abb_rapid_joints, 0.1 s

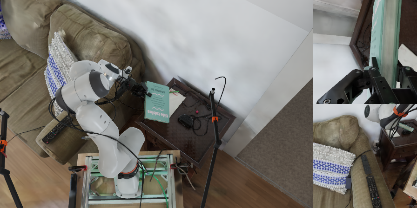R joints 51 30 -42 -128 -33 111 41, 411 -112 206, -35 -81 -47, -1 51 -86, 28. Camera -345 -155 1596, 45 0 -89, -2 -100 -1
MoveAbsJ [51.3,30.3,-41.7,-128.4,-32.6,111.0,41.3], vmax, fine, tool0;
g_MoveTo 27.6;

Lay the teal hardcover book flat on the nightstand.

MoveAbsJ [38.3,37.0,-38.7,-120.5,-19.4,104.9,32.6], vmax, fine, tool0;
g_MoveTo 0.4;
